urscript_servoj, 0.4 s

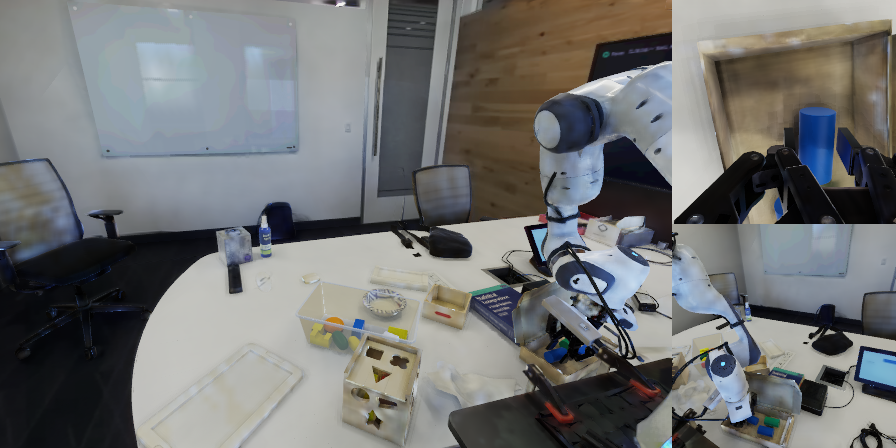R joints 5 50 -26 -132 113 152 -36, 357 -202 29, 21 9 -97, 98 2 21, 40. Camera -148 615 679, 89 -28 -36, -30 -96 2
servoj([0.0851, 0.8784, -0.4473, -2.3092, 1.9771, 2.6529, -0.6297])
rq_move(138)

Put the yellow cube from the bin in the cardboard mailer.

servoj([0.1613, 0.6120, -0.5128, -2.4779, 1.6672, 2.7557, -0.3729])
rq_move(139)
